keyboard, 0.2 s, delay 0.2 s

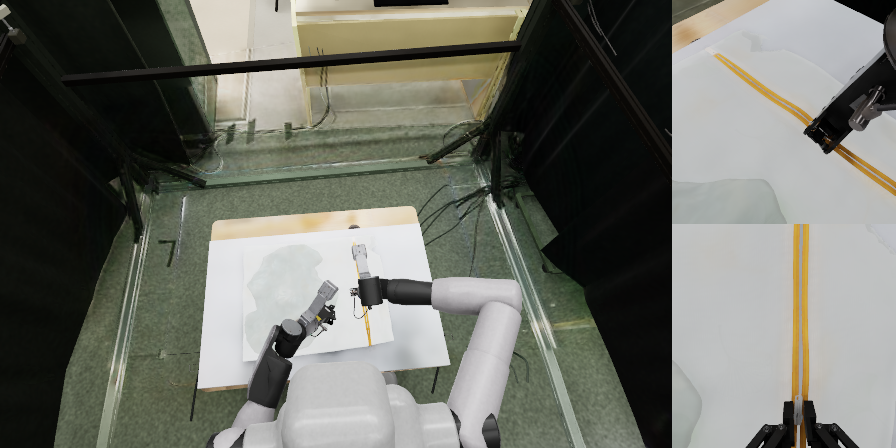R 65 1199 373, -4 96 28, 99 0 12, 8. L -39 1193 315, 42 76 51, 77 0 -64, 0. Camera 1223, -2 88 47, 100 2 0

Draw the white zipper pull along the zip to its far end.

R> a2 w20 x8 L> d1
